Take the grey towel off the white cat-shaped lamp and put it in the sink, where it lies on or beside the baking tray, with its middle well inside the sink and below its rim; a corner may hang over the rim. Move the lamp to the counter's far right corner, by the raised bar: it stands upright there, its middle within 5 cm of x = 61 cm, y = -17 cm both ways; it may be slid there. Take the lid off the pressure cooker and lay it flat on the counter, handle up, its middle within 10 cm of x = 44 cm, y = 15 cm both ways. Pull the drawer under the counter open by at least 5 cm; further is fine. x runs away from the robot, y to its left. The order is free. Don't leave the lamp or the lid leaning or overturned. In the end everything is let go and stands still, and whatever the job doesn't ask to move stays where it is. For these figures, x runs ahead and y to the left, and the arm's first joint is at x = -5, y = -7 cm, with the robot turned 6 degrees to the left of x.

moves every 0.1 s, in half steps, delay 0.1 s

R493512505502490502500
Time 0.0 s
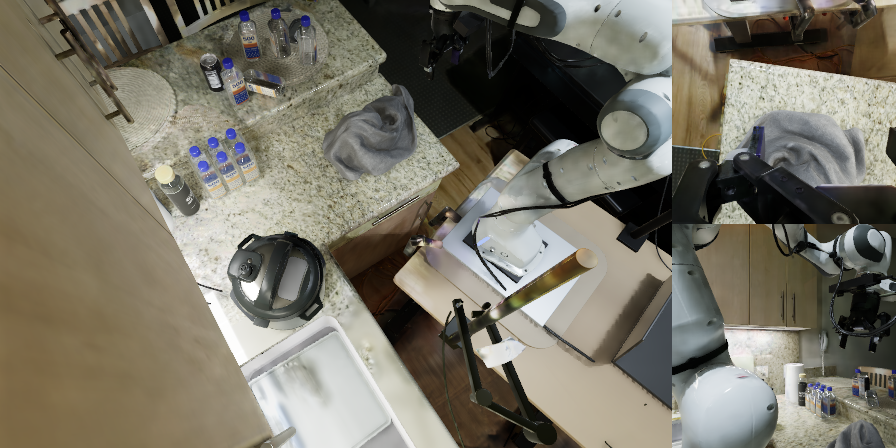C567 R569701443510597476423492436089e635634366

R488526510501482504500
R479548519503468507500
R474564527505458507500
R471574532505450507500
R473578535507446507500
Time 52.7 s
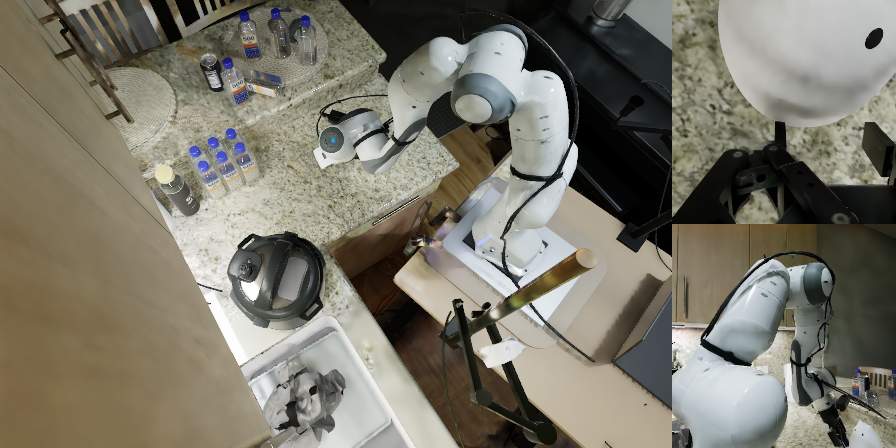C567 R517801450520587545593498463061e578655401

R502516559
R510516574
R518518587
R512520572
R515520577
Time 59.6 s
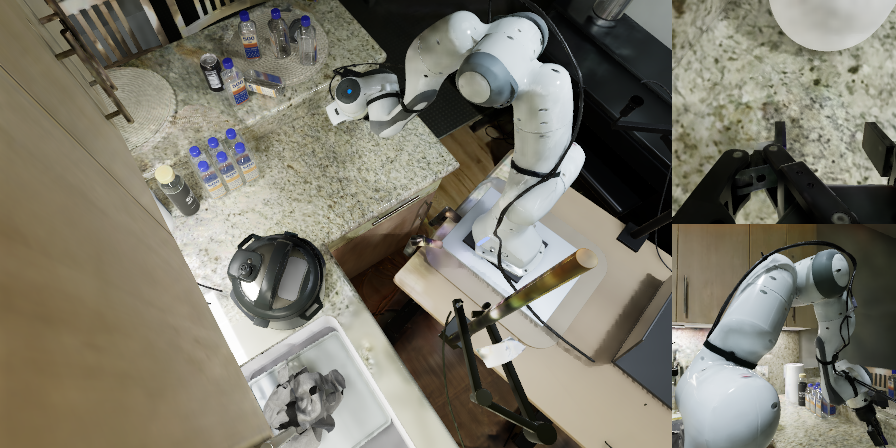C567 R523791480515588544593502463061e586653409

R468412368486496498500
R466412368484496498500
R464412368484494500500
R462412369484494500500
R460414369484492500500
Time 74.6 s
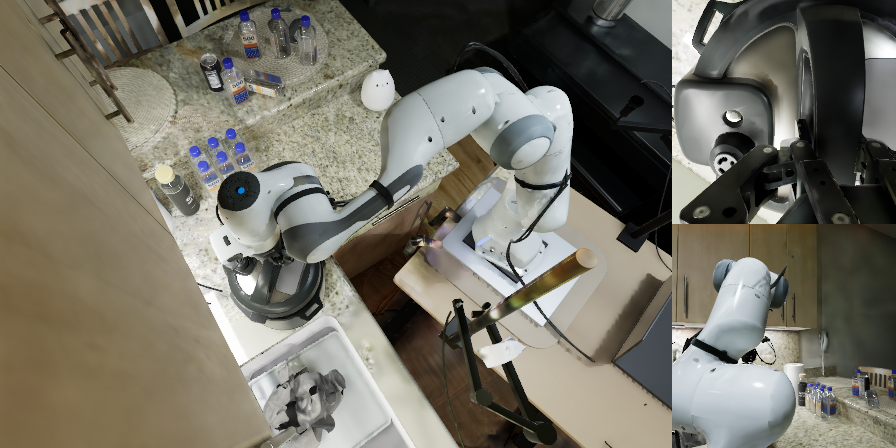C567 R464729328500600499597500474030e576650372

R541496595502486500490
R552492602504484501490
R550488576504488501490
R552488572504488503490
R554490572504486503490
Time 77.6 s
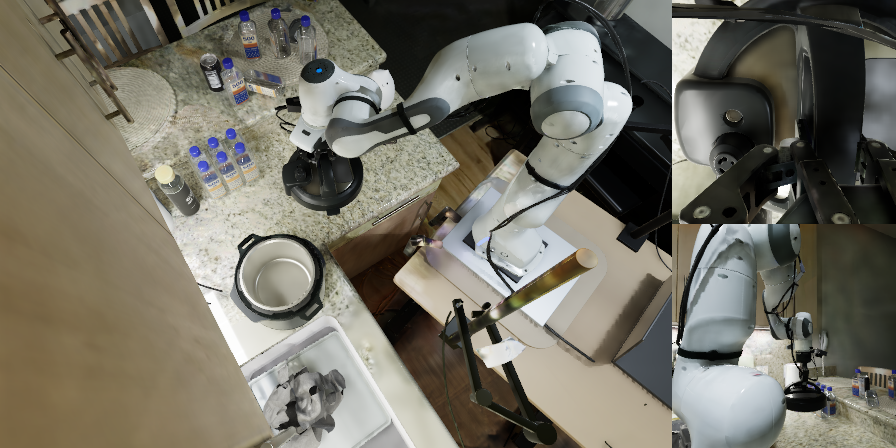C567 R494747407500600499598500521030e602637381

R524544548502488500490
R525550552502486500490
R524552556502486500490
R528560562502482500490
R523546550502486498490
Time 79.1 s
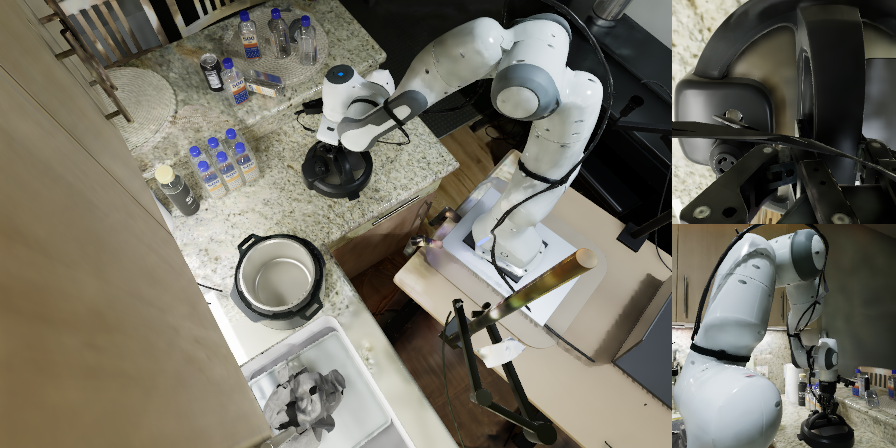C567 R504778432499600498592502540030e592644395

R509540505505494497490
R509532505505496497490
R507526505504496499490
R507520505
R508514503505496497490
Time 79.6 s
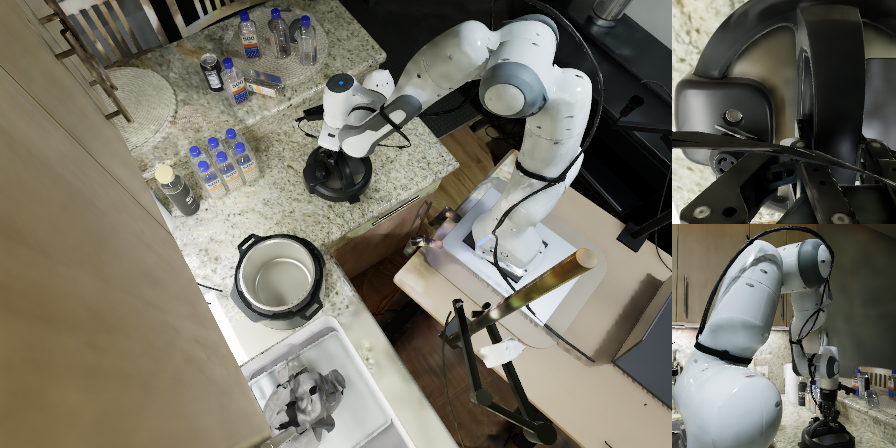C567 R504786433499600498591502541030e589647398

R510514503505496497490
R510516503505498497490
R507518505
R508516503505498497490
R508512503505498497490
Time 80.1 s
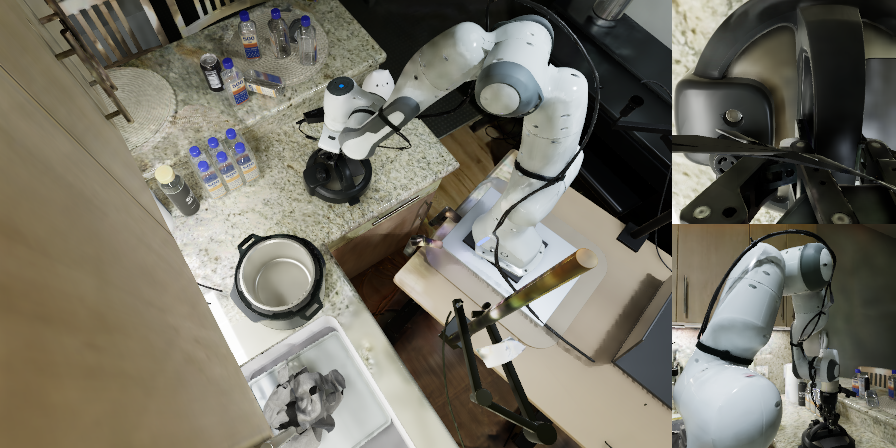C567 R504789433499600497591502541030e587648399

R506506503505498497490
R506502503505498497540
R506502503505498497540
R506502503505498497540
R510506499505500497532
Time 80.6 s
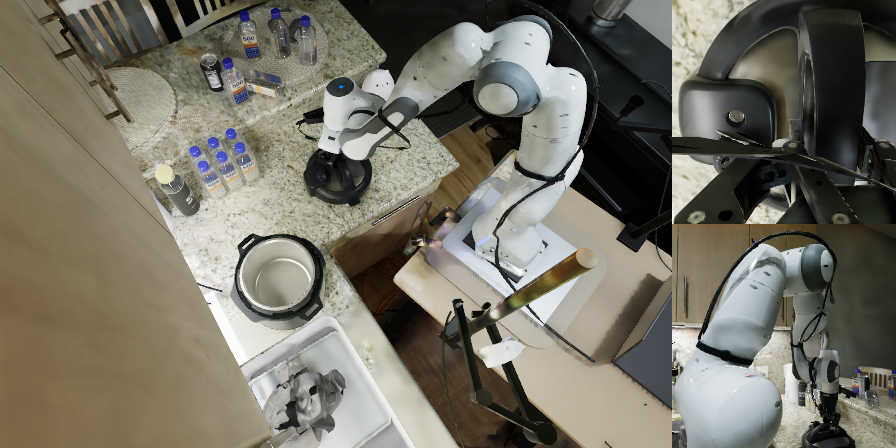C567 R504789433499600498591502542044e587648400

R513508496503500496523
R513506496501502496514
R511506493500502498505
R511506495
R508504497
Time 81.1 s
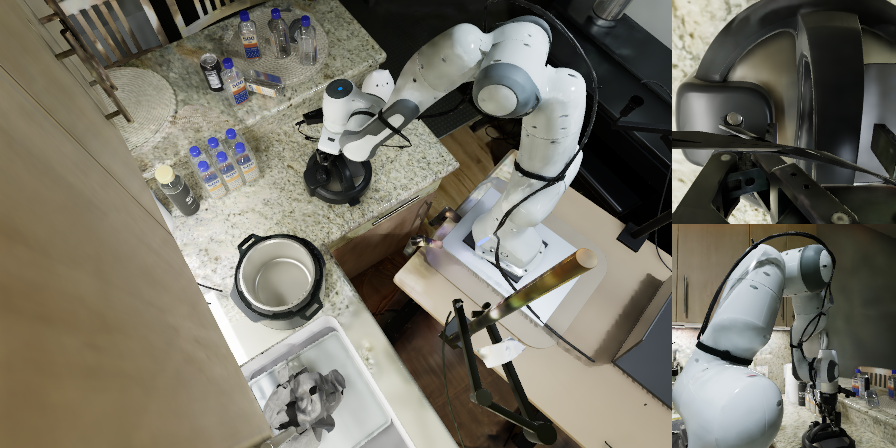C567 R504790433500600500591500542072e586648399

R506502499
hold
hold
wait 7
R500472500
R500442500
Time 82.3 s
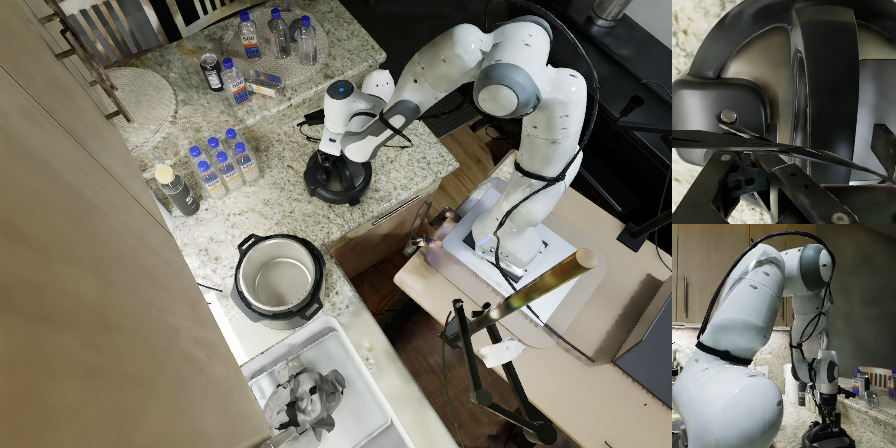C567 R505790433500600500591500542072e587647398

R506406489502498500500
R516380474502498498500
R532408444512494498506
R545446422522492499506
R552484416525490497500
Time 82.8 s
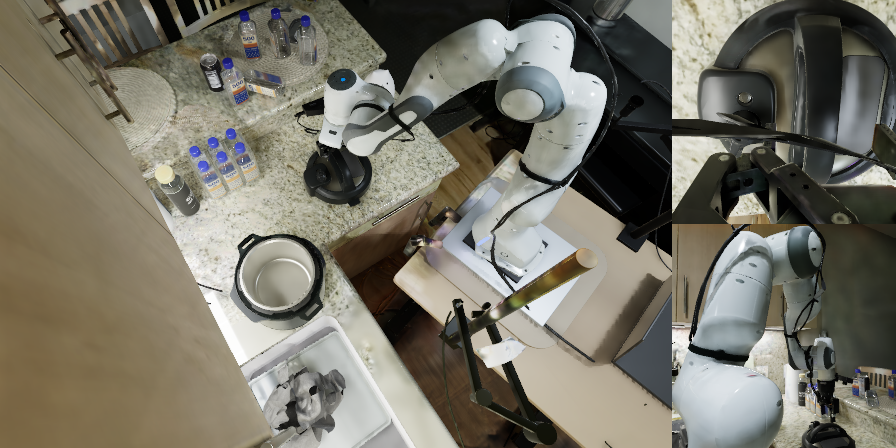C567 R505775431498600506590499544075e594642392

R555508411528490500505
R550518414530488502505
R548518420532490504500
R545522422531490506505
R541526423533490507505
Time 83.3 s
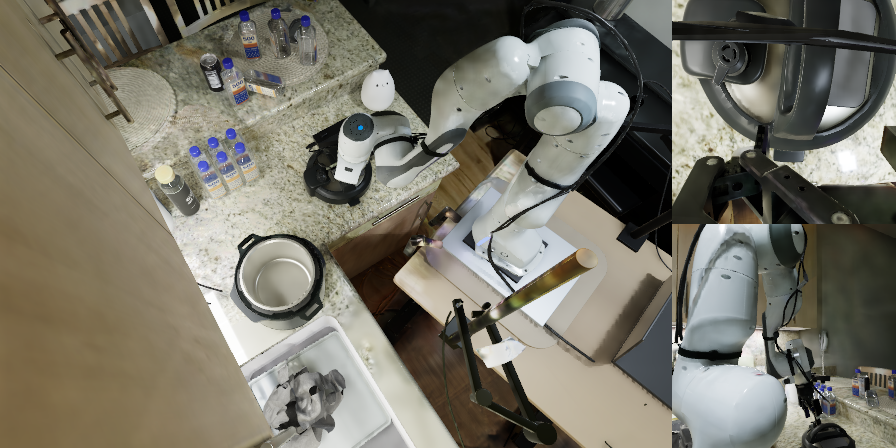C567 R514777416498597526586489549083e601638382

R536526430531490506500
R532534432529492508500
R529540437527494510500
R528548441527496512500
R516538460519498509500
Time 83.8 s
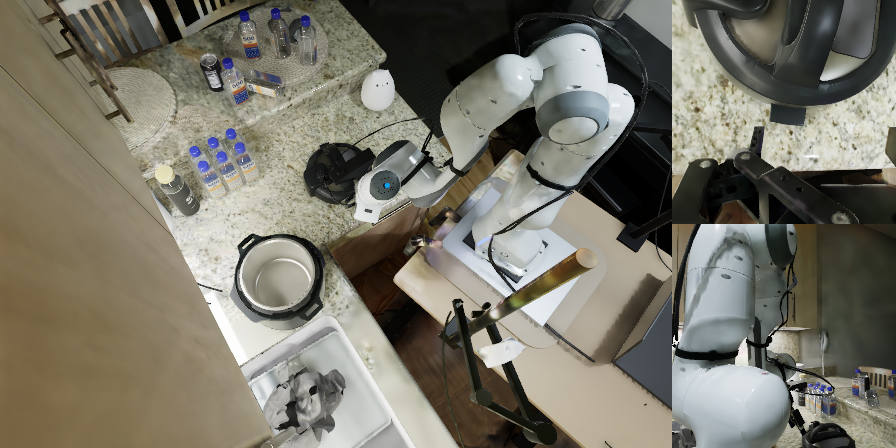C567 R523784401490589544583483553088e602637378

R511548463517500508500
R507558467519500509500
R510572461523498511500
R505564464517500508500
R504570460517500508500
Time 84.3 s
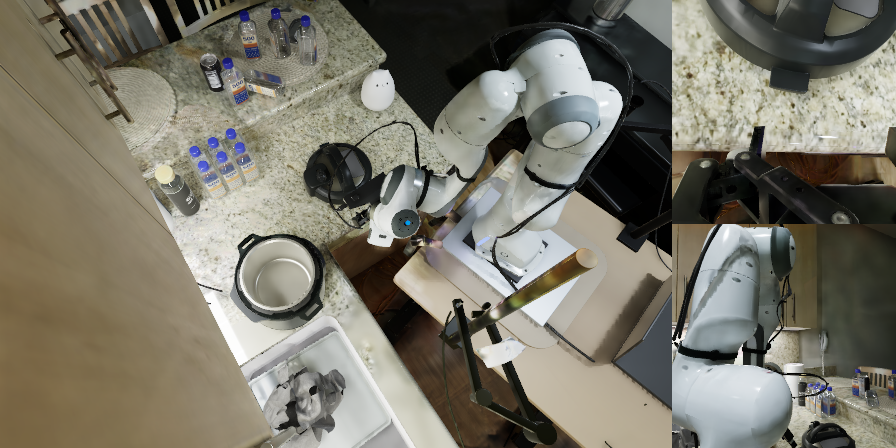C567 R529793394483583554583483553088e595639377

R501572462519500511500
R500580458522498513500
R493570463517498510500
R484582469513498508500
R476584483511500508500
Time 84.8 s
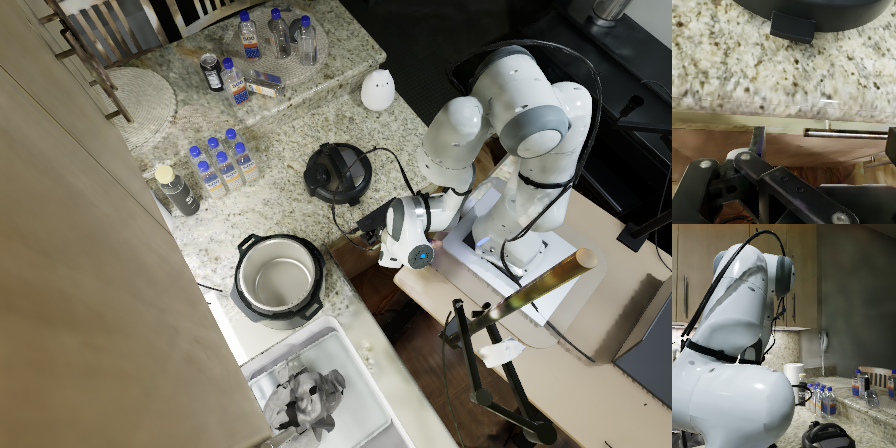C567 R534804387477575562583482553088e582646376

R473586490509500507500
R475584494507502505500
R476568497506502503500
R473558504
R468546510
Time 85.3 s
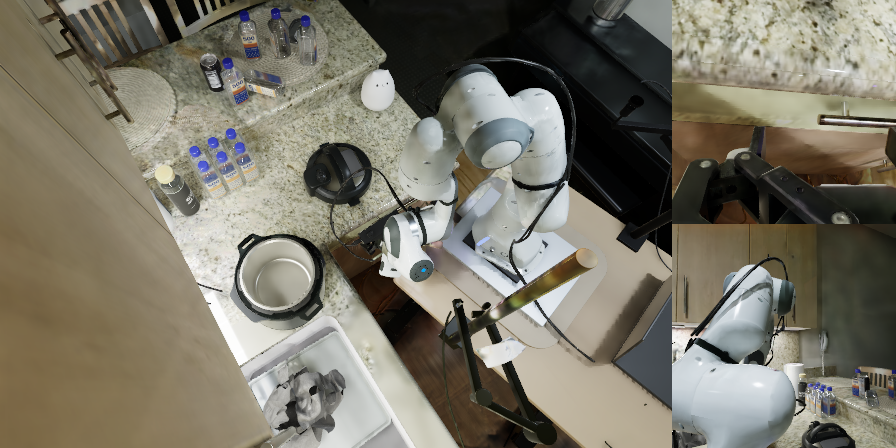C567 R534815385475572564583482553088e570655376

R468540512
R470536512
R472534512
R472532510
R474532511
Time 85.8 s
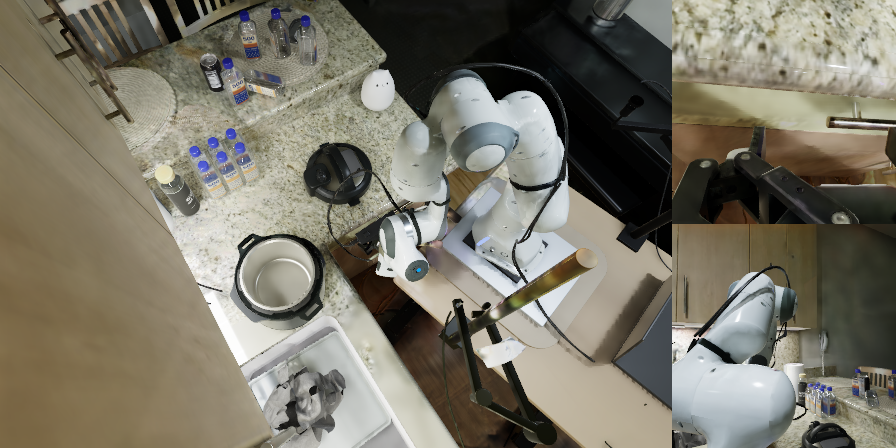C567 R532819387475572564583482553088e566660377

R474530511
R477526509
R479522505
R479518503
R481516503
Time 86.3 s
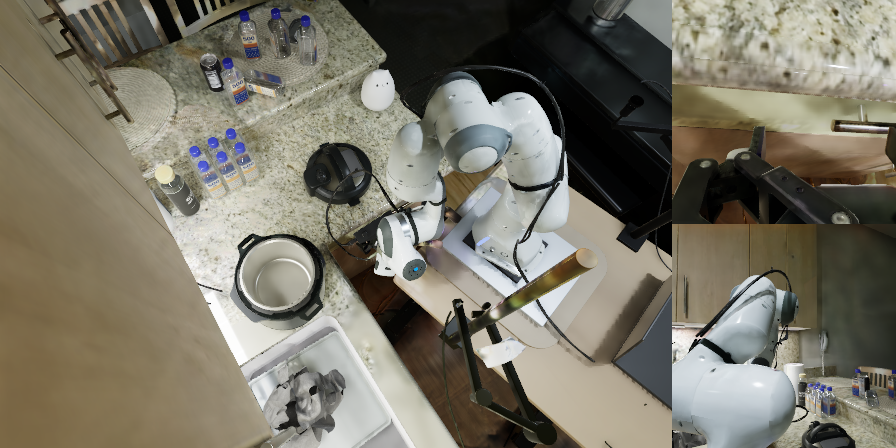C567 R531822389475572564583482552088e564662377

R484514502
R490512501
R494506499
hold
hold
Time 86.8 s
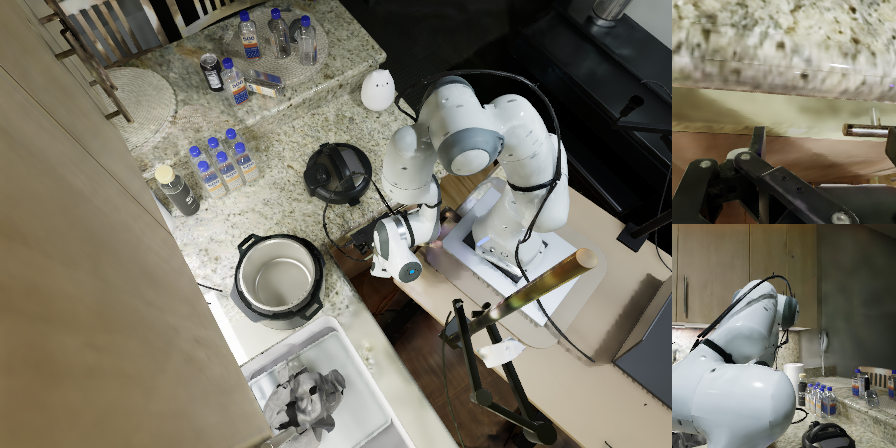C567 R529824389475571565584482552088e562665378

R502496500
R502494500
R502494500
R502494500e503496508
R502494502e503496508
R502496500
R502496500
R504496501
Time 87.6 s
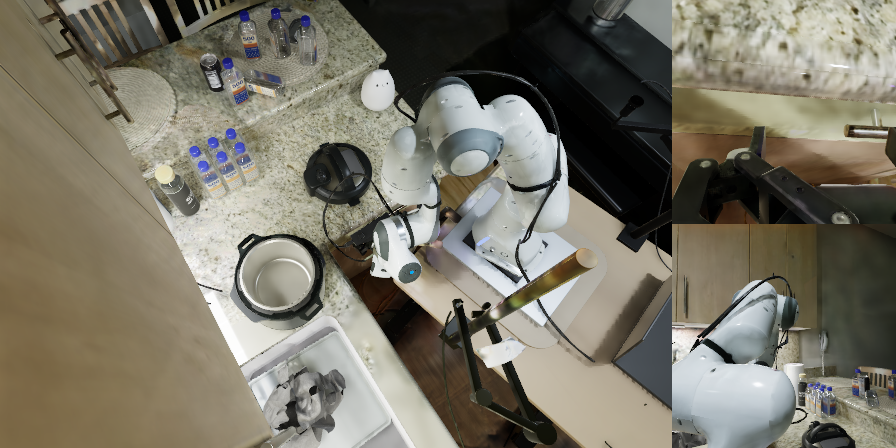C567 R529824389474571566584482552088e561665377

R504496501
R504498503
R504498503
hold
hold
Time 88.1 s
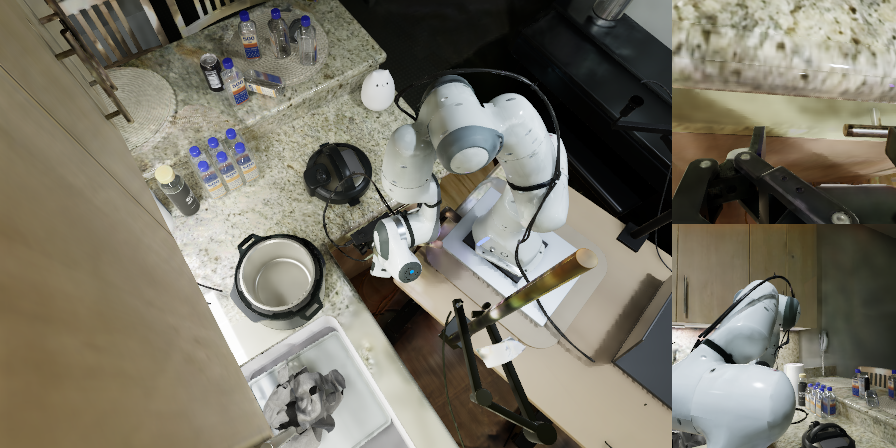C567 R529824389475571566584482552088e562665379

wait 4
R497502504
R495506507
R495508509
R494512511
R494516515
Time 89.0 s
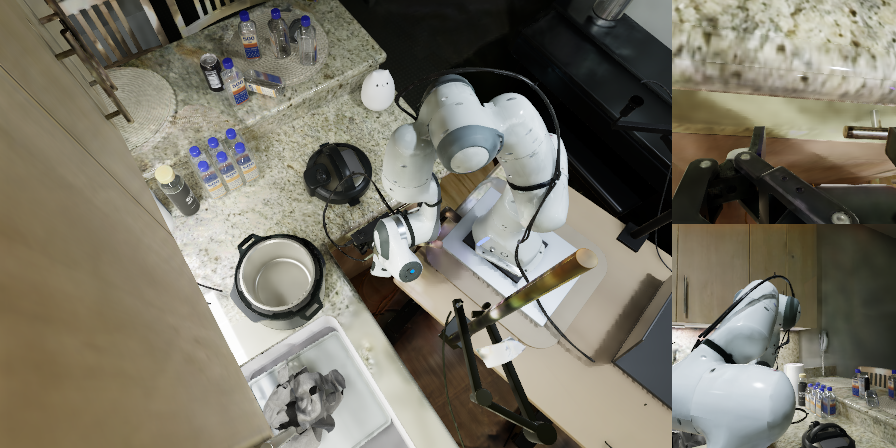C567 R529824389474571565583482552088e562665379

R494518515
R492522515
R492528515
R490528511
R490532511
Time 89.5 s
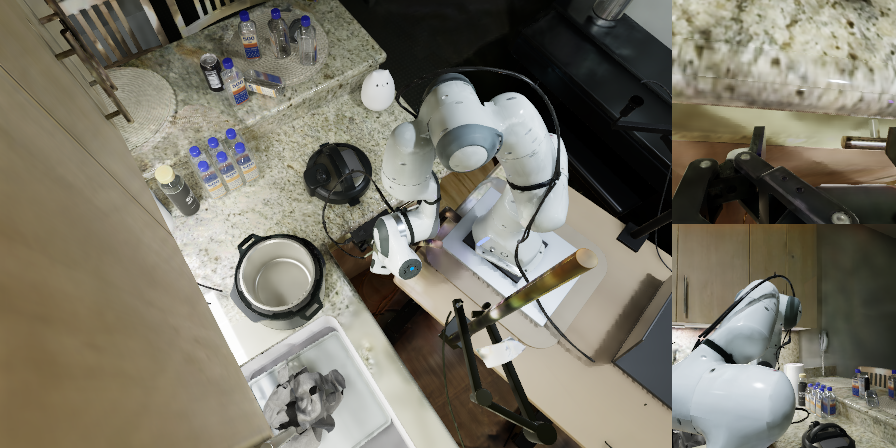C567 R528824392473570566583482553088e562665380

R488536510
R490538511
R490540511
R490542511
R490540511
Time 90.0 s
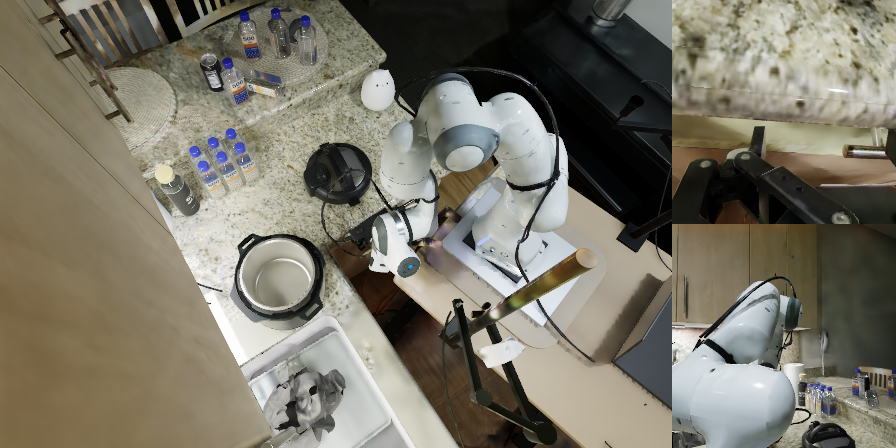C567 R527825394473570566583482553088e561666380

R488542510
R488542510
R491542509
R491542509
R491544509
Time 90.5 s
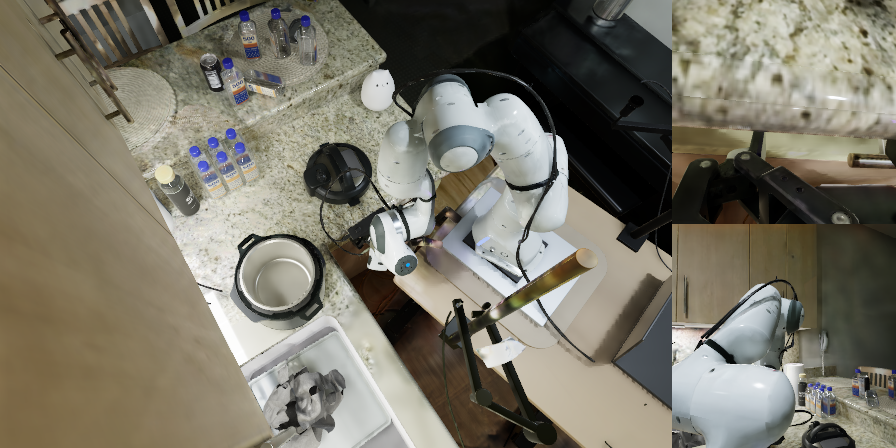C567 R526827396473570566583482553088e560668382

R491542507
R491544507
R491544509
R493544507
R493544509
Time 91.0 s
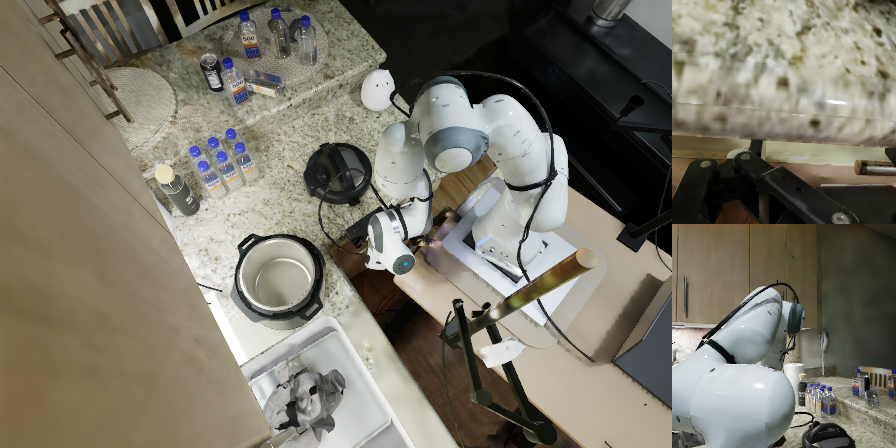C567 R525829397473570566583482553088e558670382

R493546509
R491544509
R490544513
R488544516
R488542516
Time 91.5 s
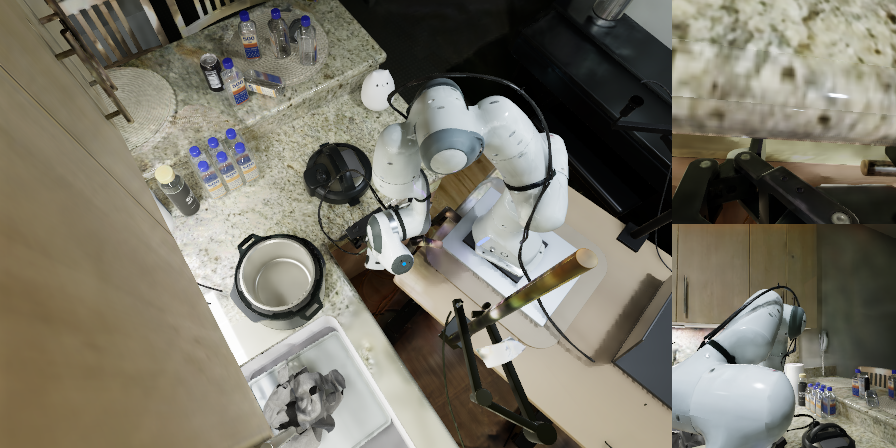C567 R525832398473570566583482553088e557672383

R488538516
R486534516
R486530516
R500500500500500500500
hold
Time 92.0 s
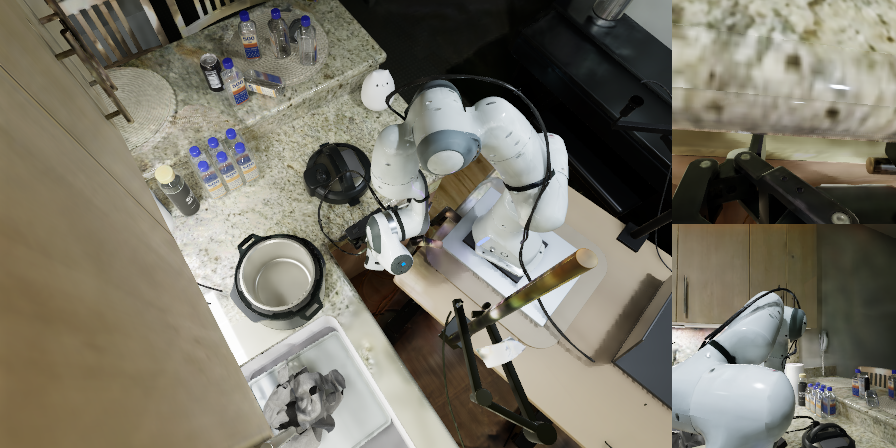C567 R525834397474571566583482553088e556674383

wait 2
R503510496500502500500
R505520491498504500500
R511526481
R516532472
R526534461496504497500
R533536452495504495500
R543538439489506492500
R550538430485508492500
R555538423478512487500
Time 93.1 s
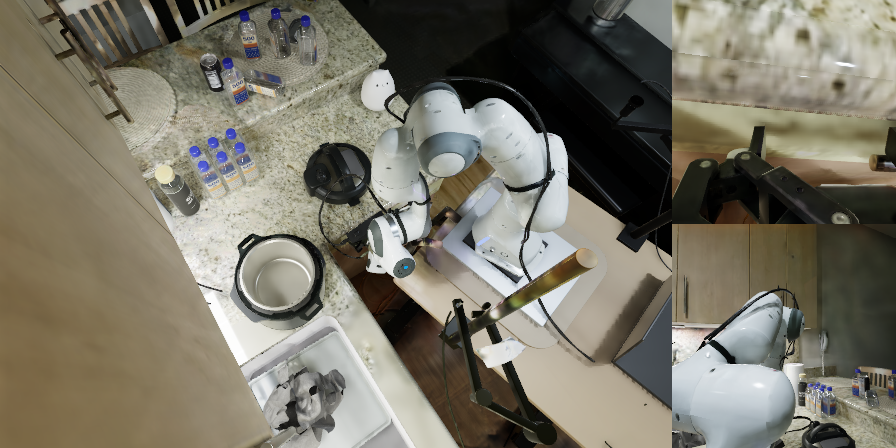C567 R526834394473571565582482554088e556674382

R558536419474512484500
R552536433476512484500
R549534436474510484500
R547534442474510482500
R544534446472510482500
